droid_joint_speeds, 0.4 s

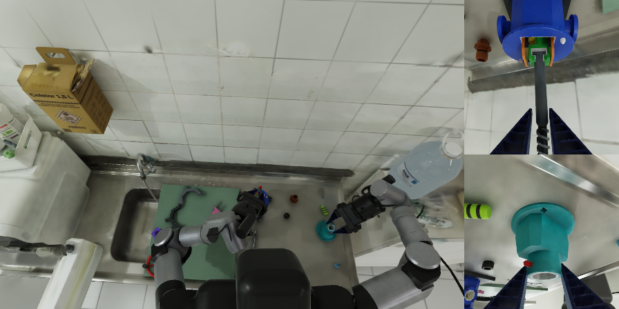R joints -59 -87 67 -70 -132 87 -32, 296 -368 64, -19 47 -86, -92 -38 -1, 40. L joints -56 27 -39 -129 24 92 -134, 422 -58 175, 65 -41 -65, 54 84 1, 23. Camera 58 50 1170, 48 0 -88, -2 -100 -1

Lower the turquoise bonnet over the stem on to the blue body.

[-0.05, -0.04, -0.02, -0.03, 0.00, 0.06, 0.05, 1.00, -0.01, 0.02, 0.05, -0.11, 0.06, 0.10, -0.02, 0.78]
